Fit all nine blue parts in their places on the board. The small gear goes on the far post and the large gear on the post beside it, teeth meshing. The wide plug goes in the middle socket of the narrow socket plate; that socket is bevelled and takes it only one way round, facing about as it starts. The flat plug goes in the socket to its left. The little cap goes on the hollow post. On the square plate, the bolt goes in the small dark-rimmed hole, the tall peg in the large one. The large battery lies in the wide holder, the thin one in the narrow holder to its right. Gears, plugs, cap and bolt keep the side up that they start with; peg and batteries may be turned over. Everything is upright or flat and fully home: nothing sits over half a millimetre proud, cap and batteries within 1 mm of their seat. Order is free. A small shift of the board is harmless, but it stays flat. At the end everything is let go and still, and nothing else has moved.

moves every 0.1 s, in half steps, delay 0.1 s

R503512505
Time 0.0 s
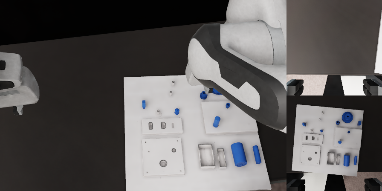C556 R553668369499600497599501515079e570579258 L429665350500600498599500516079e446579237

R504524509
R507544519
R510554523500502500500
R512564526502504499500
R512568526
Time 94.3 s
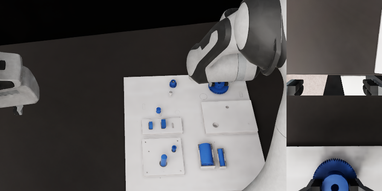C556 R563734420500600500600500505033e566595345 L429665350500600498599500516079e446579237

R470454490
R446460485500502500500
R436472483
R448484486
R450488486
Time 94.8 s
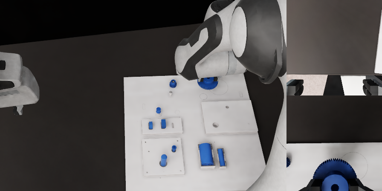C556 R551725417500600500600500505033e561590339 L429665350500600498599500516079e446579237

R444490485500504500500
R429490481
R454492488
R463496490
R465500491
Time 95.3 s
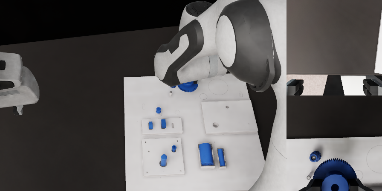C556 R538724414500600500600500503033e556589337 L429665350500600498599500516079e446579237

R448500486
R463498490
R482504497
R486508498
R478512496
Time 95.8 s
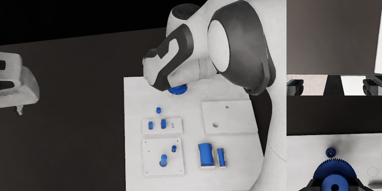C556 R530724412500600500600500503033e554589337 L429665350500600498599500516079e446579237

R482508497500502500500
R488504499
R494502500
R496506499
R500512500
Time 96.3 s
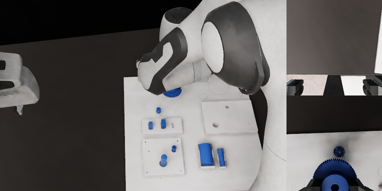C556 R526727411500600500600500502033e552591338 L429665350500600498599500516079e446579237

R501514502
R501510502
hold
hold
hold
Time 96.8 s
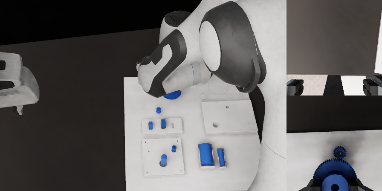C556 R526729411500600500600500502033e552592340 L429665350500600498599500516079e446579237

hold
R500500500
R499502498500498500500
R499504498
R501504498
R500506500
R500506500
R499508502
R499508502
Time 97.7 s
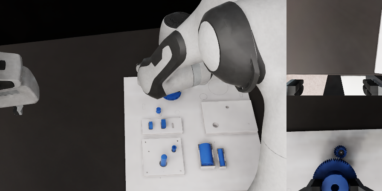C556 R526730411500600500600500503033e551592340 L429665350500600498599500516079e446579237

R499510502
R499510502
R499508502
R499506502
R499506502
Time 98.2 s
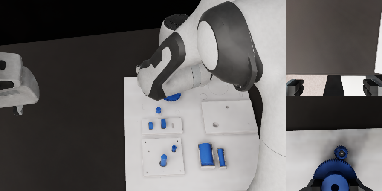C556 R526732411500600500600500503033e551593341 L429665350500600498599500516079e446579237

R499508502
R499506502
hold
hold
hold
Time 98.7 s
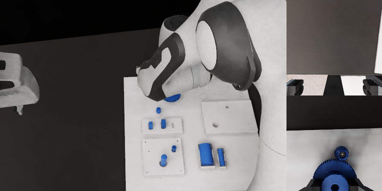C556 R526733411500600500600500503033e551594342 L429665350500600498599500516079e446579237

hold
R500504500
R500508500
R500510500
R499510502
R499506502
R500506500
hold
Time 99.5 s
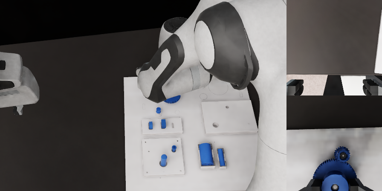C556 R526734411500600500600500503033e551595343 L429665350500600498599500516079e446579237

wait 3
R500500500500500500514
R500500500500500500509
R500500500500500500510
hold
hold
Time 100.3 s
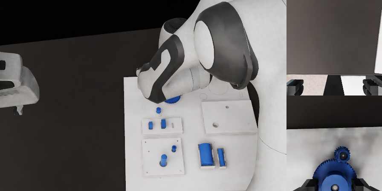C556 R526735411500600500600500503044e551595342 L429665350500600498599500516079e446579237

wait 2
R500484500
R501472498
R503452488
R503444480
R508432463498500501534
R511426451498498501534
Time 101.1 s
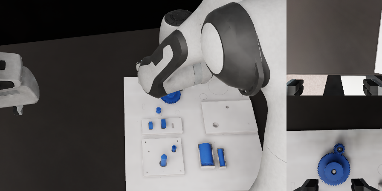C556 R527723408500600500600500503056e553587332 L429665350500600498599500516079e446579237

R518420432500498500522
R519420422
R520426412
R520428410
R520438418498498501500
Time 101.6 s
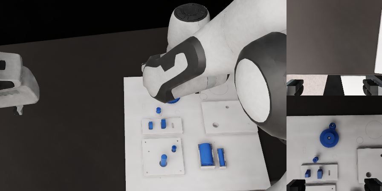C556 R531703389501600500600499504079e559576307 L429665350500600498599500516079e446579237

R518446424
R512460439
R512468447
R507478465
R505486474
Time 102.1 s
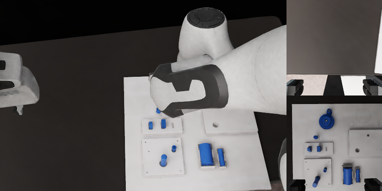C556 R535693374500600500600500504079e563573285 L429665350500600498599500516079e446579237

R501496490
R501500496
hold
hold
hold
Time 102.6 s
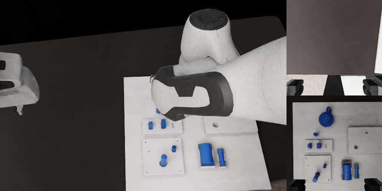C556 R535692373500600500600500504079e564573281 L429665350500600498599500516079e446579237

hold
hold
hold
hold
hold
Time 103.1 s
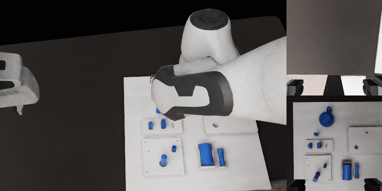C556 R535692373500600500600500504079e564573281 L429665350500600498599500516079e446579237

hold
hold
hold
hold
hold
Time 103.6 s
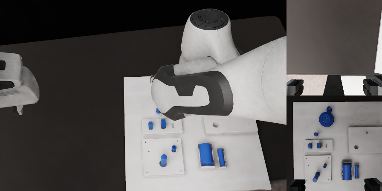C556 R535692373500600500600500505079e564573281 L429665350500600498599500516079e446579237

done
